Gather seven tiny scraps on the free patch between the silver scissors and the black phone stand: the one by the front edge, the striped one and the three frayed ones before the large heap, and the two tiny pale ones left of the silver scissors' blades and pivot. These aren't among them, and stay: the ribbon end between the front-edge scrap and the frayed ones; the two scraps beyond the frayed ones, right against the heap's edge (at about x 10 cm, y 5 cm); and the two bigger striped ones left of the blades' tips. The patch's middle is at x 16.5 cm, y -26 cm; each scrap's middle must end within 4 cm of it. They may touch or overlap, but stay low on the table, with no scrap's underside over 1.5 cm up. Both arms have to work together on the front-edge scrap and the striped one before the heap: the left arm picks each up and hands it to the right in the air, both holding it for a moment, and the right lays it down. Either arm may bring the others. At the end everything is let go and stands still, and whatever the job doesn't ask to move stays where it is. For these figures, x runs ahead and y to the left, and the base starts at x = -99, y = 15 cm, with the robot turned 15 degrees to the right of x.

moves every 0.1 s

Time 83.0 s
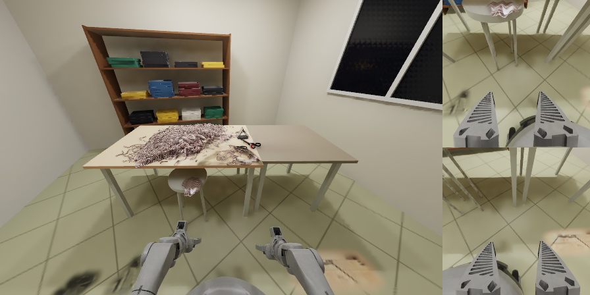C530 R565717347501588547600499500119e553608232 L454713354504586551600496499119e439609234 E500530

L497498502e497500500 B500500501 E498499
L488490507502501499500e488498499
L476477515505503499500e475495498
L466463521507505499500e464491497
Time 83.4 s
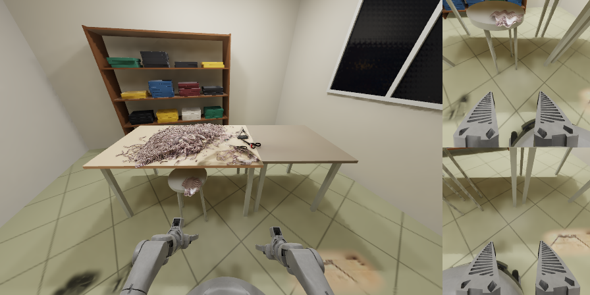C530 R565717347501588547600499500119e553608232 L448706358507583555600495496119e432607234 E500530

L464450524509508499500e455486497
L467436526510512500500e447480498
L477424525511516500500e443473500
L491414520510520501500e441466502
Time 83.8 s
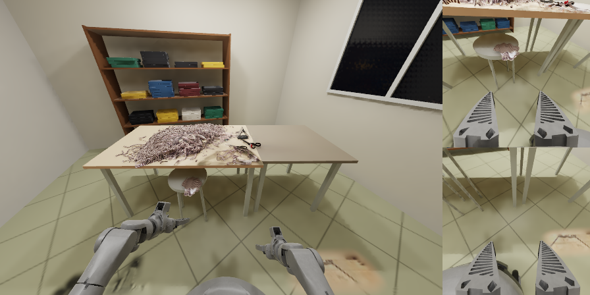C530 R565717347501588547600499500119e553608232 L439678369520574564597494477119e412598234 E500530

L509409509509524502500e442459505
L527411496508527503500e446453507
L541420479505530503500e451448509
L551432463502532504500e458446512
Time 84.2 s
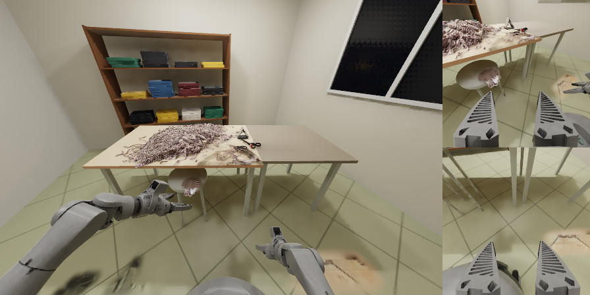C530 R565717347501588547600499500119e553608232 L452642366544568559581499441119e392580236 E500530

L554446449499532506500e465446514
L551461440497530507500e473448514
L543474437496526507500e480453513
L533485440495522506500e486460511
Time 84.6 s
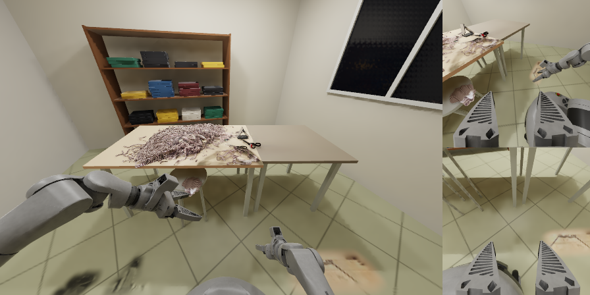C530 R565717347501588547600499500119e553608232 L473626343558573536551501414119e381561241 E500530

L522493451495517505500e491470510
L511497470496510504500e495482507
L504499487498504502500e498493504
L501500497
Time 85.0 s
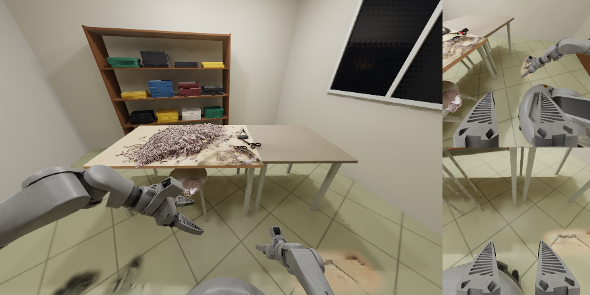C530 R565717347501588547600499500119e553608232 L477624333559577525540499408119e379554243 E500530

hold
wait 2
R498497506501499501500e503501502
R491486524505495502500e510502507
R481469550510489504500e520504515
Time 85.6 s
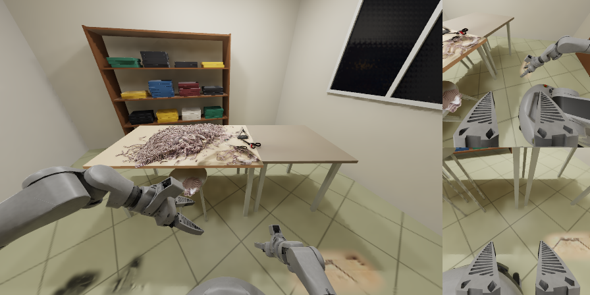C530 R562714353496586550600502505119e556609234 L477624332559577525540499408119e379554244 E500530

R472451570514483505500e530504523
R467435578517479506500e539503530
R462423577518475506500e547499535
R459414567518471504500e553494541
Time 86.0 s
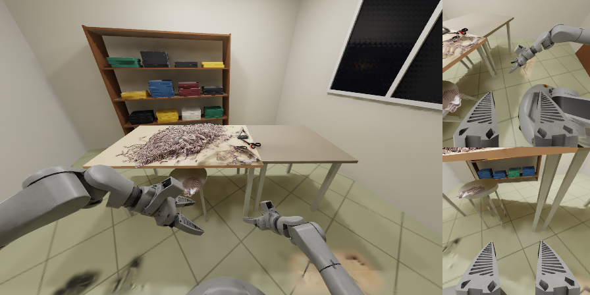C530 R545688380469572562592508537119e572609245 L477624332559577525540499408119e379554244 E500530

R462411551516468503500e558487544
R468413532514466501500e561478545
R479420514511466498500e561470543
R492429497508467496500e559462539
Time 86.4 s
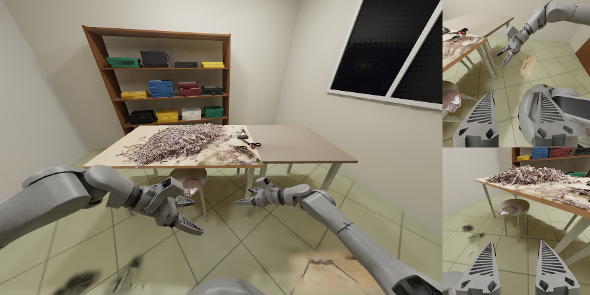C530 R530657387439562549563502577119e594600261 L477624332559577525540499408119e379554244 E500530

R507436484505470495500e557456533
R521445475502473493500e552452526
R531452471500477492500e546450520
R536457470499481492500e539452513
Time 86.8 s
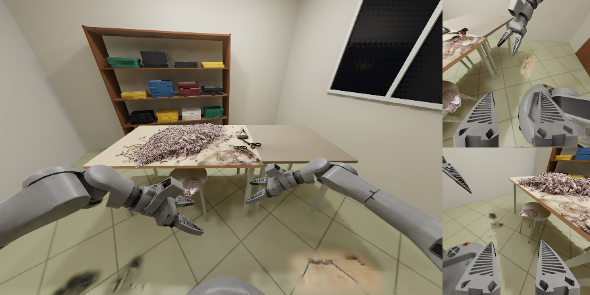C530 R536637374429567523530499595119e614582271 L477624332559577525540499408119e379554244 E500530

R538463472499484493500e532456507
R535469475498488494500e525463503
R529476483498493496500e517472500
R518485490499496498500e510483499
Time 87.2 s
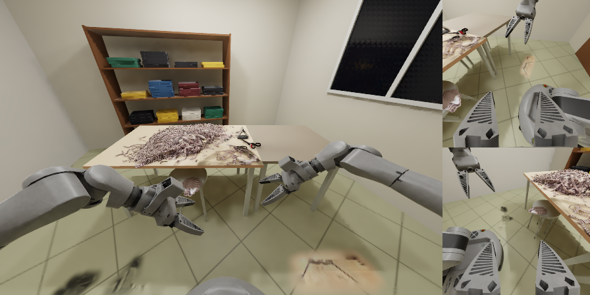C530 R548626364431572510515500599119e623569272 L477624332559577525540499408119e379554244 E500530

R508493496e504492500
R502497500
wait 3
B505500502
B510500503
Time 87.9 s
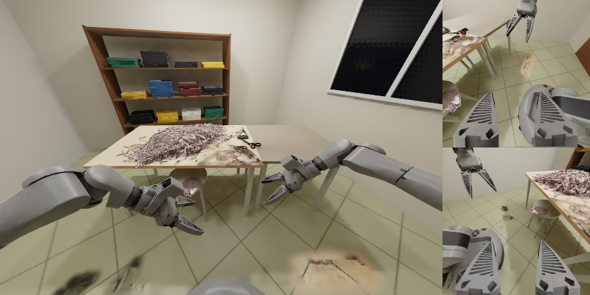C530 R549625363432572510514500599119e624568272 L477624332559577525540499408119e379554244 E500530

B515500503
B519499504
B521499504
B521499504
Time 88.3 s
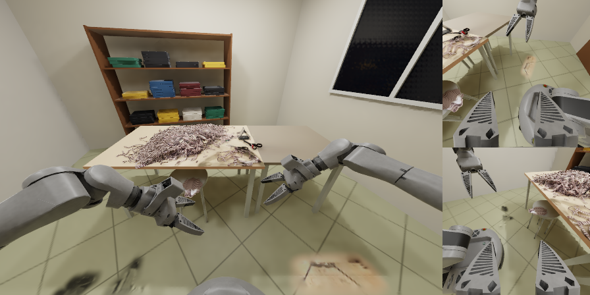C530 R551625359432572509514500599119e626568268 L479625328559577525540499408119e381555239 E500530

B522499504
B522499504
B522499504
B522498504
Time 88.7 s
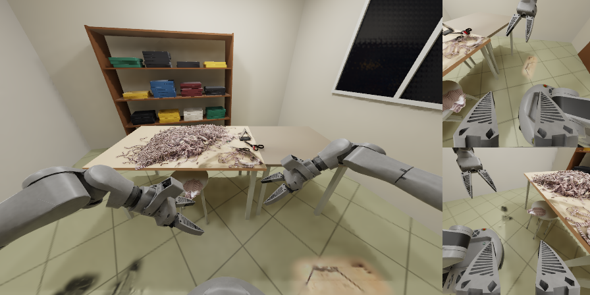C529 R549625362432572509513500599119e625568272 L478625330559577526541499409119e381555241 E500530

B522498504
B522498505
B522498504
B521498504
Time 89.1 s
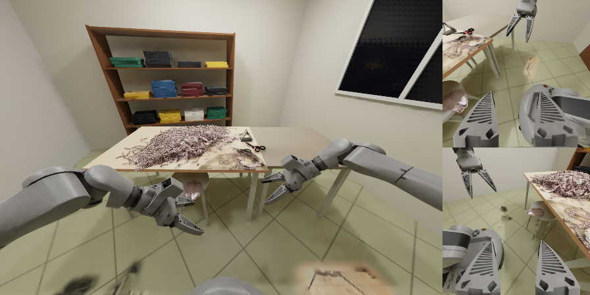C530 R548626358432572509514500599119e623569267 L476626327559577525540499408119e378555238 E500530

B521498504
B521498504
B522498504
B522498504
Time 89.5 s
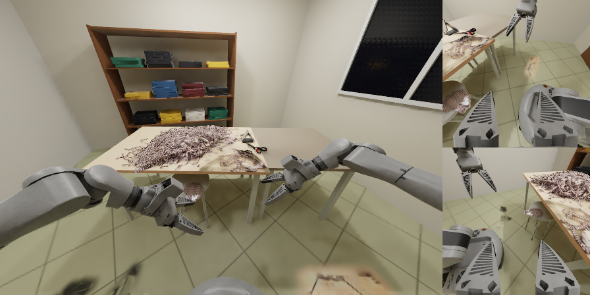C530 R548624364432572509513500599119e624566273 L477623332559577526541499409119e380553242 E500530

B522498505
B522498505
B522498504
B522498504
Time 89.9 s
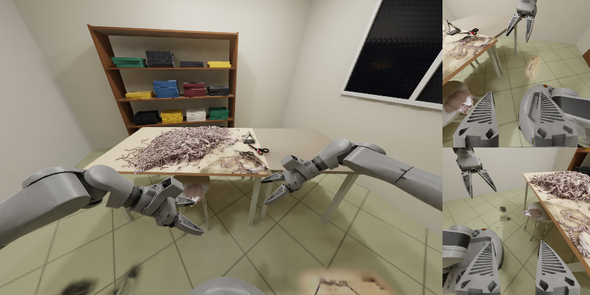C530 R550625360432572510514500599119e625567269 L478624329559577525540499408119e380554241 E500530

B522498504
B522498504
B522498504
B522498504
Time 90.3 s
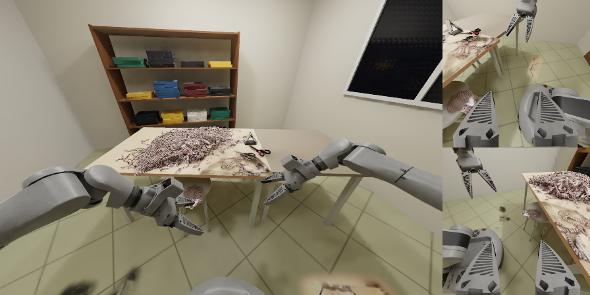C529 R547622362432572509514500599119e622565271 L475621331559577525540499409119e377551242 E500530

B522498504
B521498504
B521498504
B521498504
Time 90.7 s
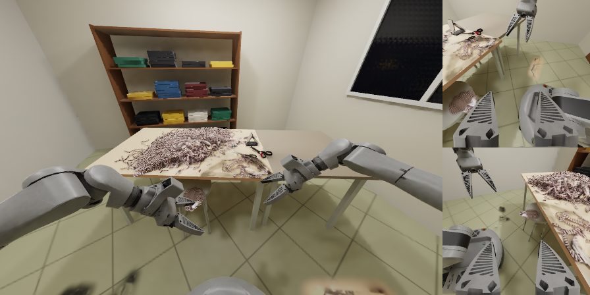C530 R549627362432572510515500599119e623569270 L477626331559577525540499408119e379556243 E500530

B522498504
B522498505
B522499505
B522499504
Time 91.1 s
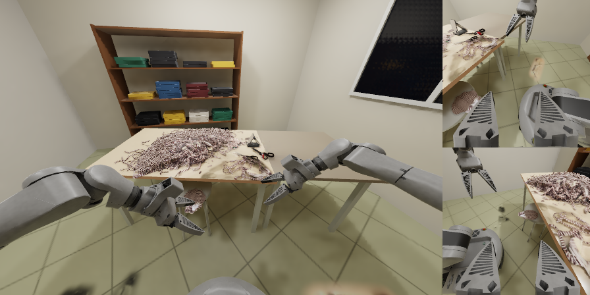C530 R548627362432572510516500599119e622569269 L476626332559577524539499408119e377556244 E500530

B522499504
B522499504
B522499504
B522499504
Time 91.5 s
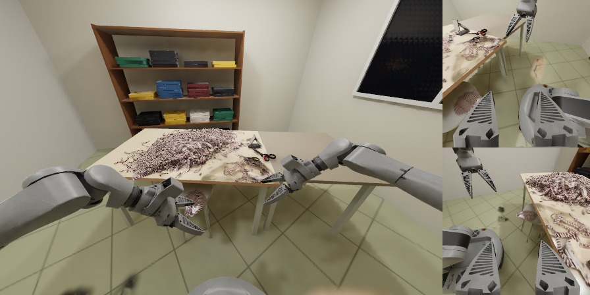C531 R548627360432572510515500599119e622569269 L476626330559577524539499408119e377556242 E500530

B522499504
B522499504
B522499504
B522500504
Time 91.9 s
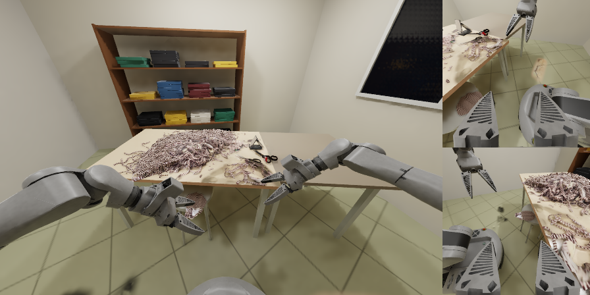C530 R547623362432572509514500599119e623566271 L476623330559577525541499409119e379553241 E500530

B522500504
B522500504
B522500504
B522500505
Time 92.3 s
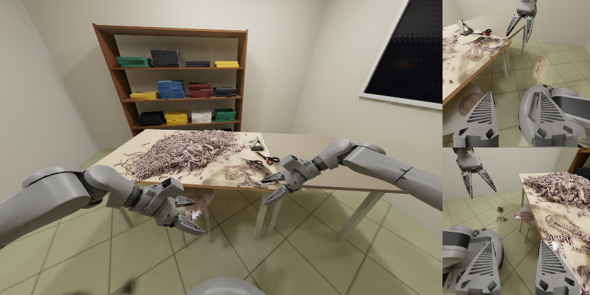C531 R548627359432572510515500599119e622570267 L476626329559577524539499408119e377556241 E500530

B522500504
B521500504
B521500504
B521500504
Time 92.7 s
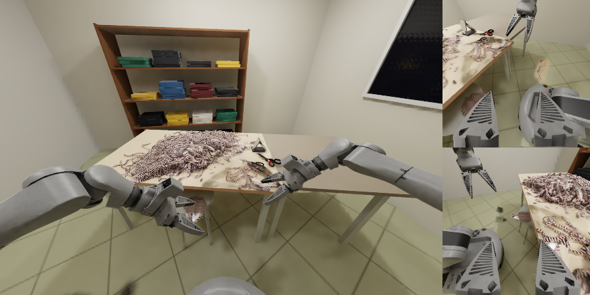C530 R548625361432572510515500599119e622568270 L476625331559577525540499408119e378555243 E500530

B522500504
B522500504
B522500504
B522500504
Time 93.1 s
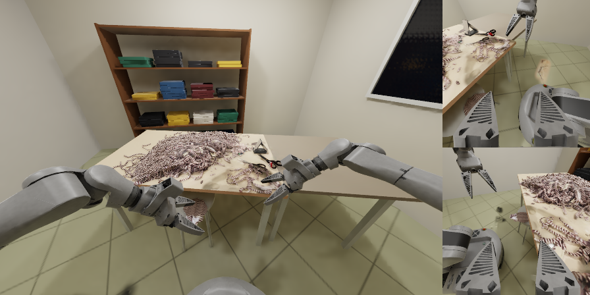C530 R550625362432572509514500599119e625568271 L478625331559577525540499409119e381555241 E500530

B522500505
B522500505
B522500504
B522500504
